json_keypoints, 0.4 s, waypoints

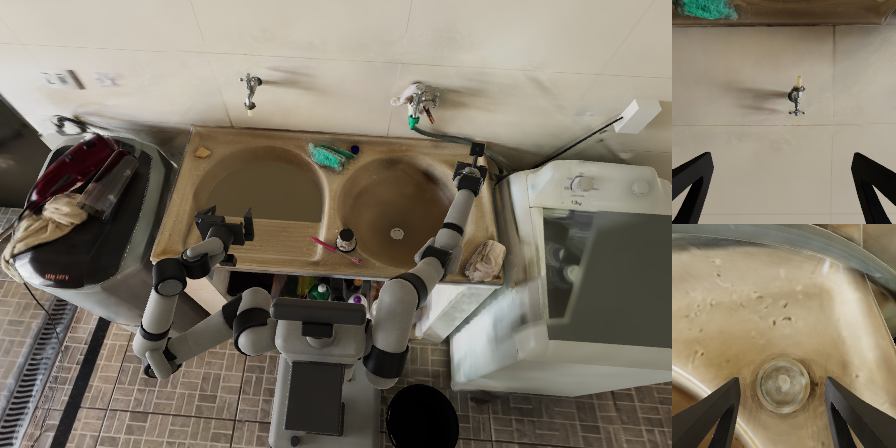R 663 -460 33, 74 -12 -66, -15 -99 1, 53. L 279 251 318, 93 -1 -37, 1 100 1, 89. Camera -200 -42 1182, 47 3 -88, 6 -100 0
{"right": {"points": [573.6, -445.9, 112.1, 668.4, -424.3, 32.9, 657.4, -496.3, 33.7]}, "left": {"points": [168.0, 252.0, 362.4, 280.2, 305.7, 318.6, 278.8, 196.6, 317.2]}}

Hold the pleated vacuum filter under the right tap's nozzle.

{"right": {"points": [569.0, -444.6, 122.7, 664.2, -421.6, 44.1, 653.1, -494.8, 44.1]}}
